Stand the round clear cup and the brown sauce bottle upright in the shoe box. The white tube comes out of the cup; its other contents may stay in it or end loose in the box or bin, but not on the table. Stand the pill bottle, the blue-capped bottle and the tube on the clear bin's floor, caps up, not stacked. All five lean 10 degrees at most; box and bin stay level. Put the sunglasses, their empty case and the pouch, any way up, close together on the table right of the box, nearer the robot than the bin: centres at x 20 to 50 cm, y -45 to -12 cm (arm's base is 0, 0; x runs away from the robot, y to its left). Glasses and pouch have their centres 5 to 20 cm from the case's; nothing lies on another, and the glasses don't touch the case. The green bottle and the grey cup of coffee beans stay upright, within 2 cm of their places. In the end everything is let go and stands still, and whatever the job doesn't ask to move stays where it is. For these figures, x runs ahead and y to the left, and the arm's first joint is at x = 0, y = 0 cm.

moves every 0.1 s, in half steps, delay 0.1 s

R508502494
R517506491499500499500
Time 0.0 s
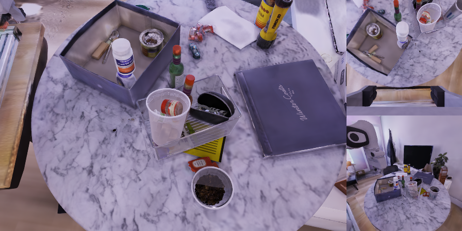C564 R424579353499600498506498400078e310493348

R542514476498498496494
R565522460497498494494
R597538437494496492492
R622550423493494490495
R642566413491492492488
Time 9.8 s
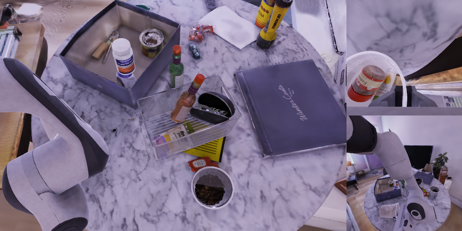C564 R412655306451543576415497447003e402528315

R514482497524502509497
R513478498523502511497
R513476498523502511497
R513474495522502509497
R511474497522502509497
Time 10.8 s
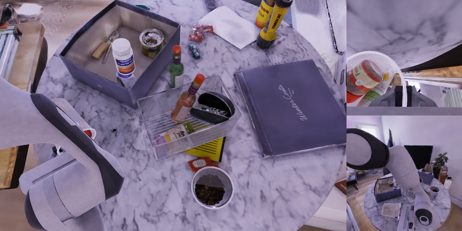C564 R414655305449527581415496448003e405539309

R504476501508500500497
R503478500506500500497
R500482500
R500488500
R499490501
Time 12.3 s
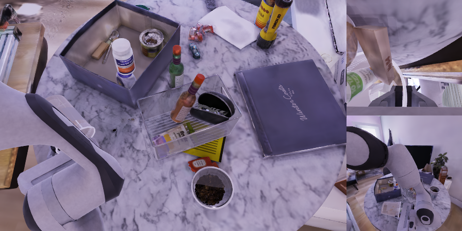C564 R415652305448524582415497448003e404537309

hold
R496502504
R490502510
R484502520497498497497
R478500526494496495497
R474498531494496495497
R471496533493494493497
R474496531496494493497
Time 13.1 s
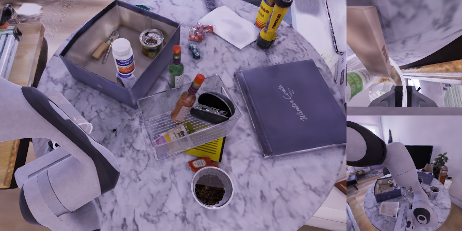C564 R412652309448526582415496447003e404534311

R475496526496494493497
R482496516498496493497
R488498507498498493497
R493500502500498494497
R497502497
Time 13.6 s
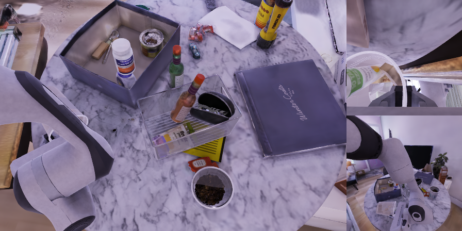C564 R409651313447528580416496446003e403531313

R497504497
R498506496
R497506497
R497504497
hold
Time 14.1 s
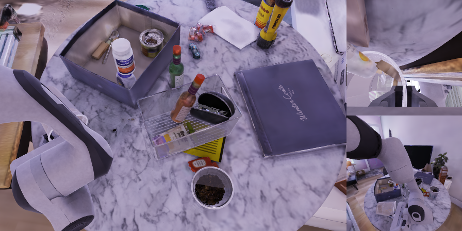C564 R409651312447528580416498446003e403530313

hold
hold
hold
R493500507
R486500515
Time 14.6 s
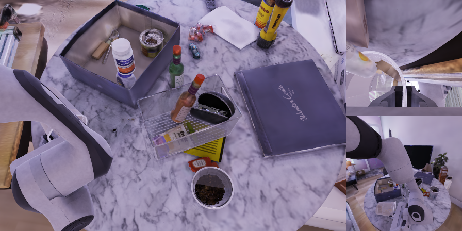C564 R408651312447529580416498445003e403529314

R475496529497500497497
R469490539493500493497
R469468542480502484497
R472446542468502473497
R483428536462500464497
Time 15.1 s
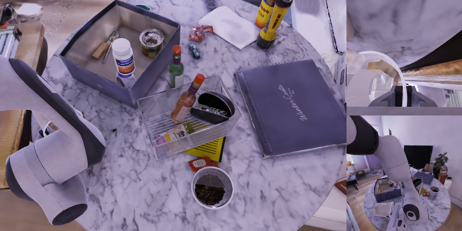C564 R403652317447537576418498443003e400523318

R493416531462496462497
R519416512465482462497
R541422494471468464497
R567424472470450461497
R586428458472440460497
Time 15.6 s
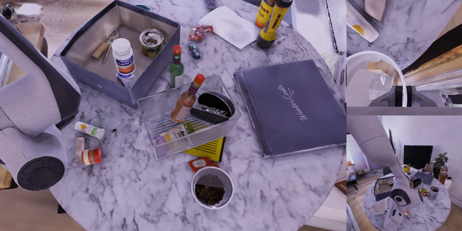C564 R407639317448564557428504431003e386504329

R599428450473434456497
R606426446477430454497
R611426443483428451497
R611426443489428451497
R606428451494428451497
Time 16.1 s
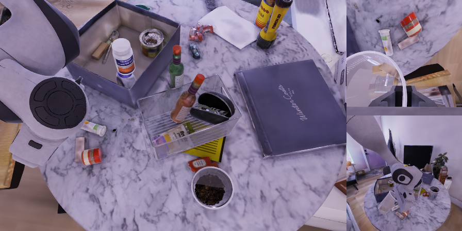C564 R426626307454586522470508405003e376496337

R598430460498426452497
R580436485504424455497
R564440505507422457497
R540446543512416461497
R515450572514410464497
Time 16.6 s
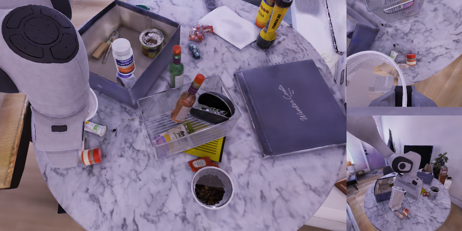C564 R442614304475597506523512404003e367492340

R489456605516406468497
R472458627519404471497
R462458640525404474497
R459458646528404476497
R459458643530404479497
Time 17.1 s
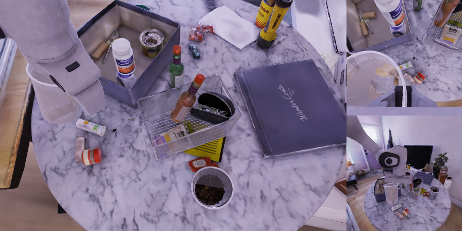C564 R439608326486599507579515440003e353488344

R461458641531406482497
R469464635531406488497
R476470631528404493497
R490476622525404499497
R501484616524406503497
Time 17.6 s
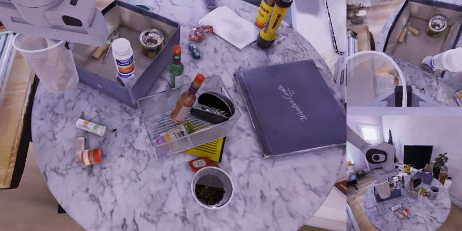C564 R434603352487598516599513503003e342487347

R518490610520406508497
R532496604517406511497
R544504602513406512497
R551510600512406514497
R556516599509406517497
